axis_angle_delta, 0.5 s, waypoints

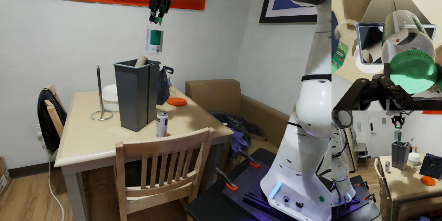R 646 89 552, 30 13 -94, -37 93 2, 60. Camera -55 641 525, 67 -61 -42, -66 -75 5

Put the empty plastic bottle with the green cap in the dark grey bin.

position: 4.4 6.0 -2.2; rotation: -0.53 0.49 -0.69 3.7; gripper: 2.0
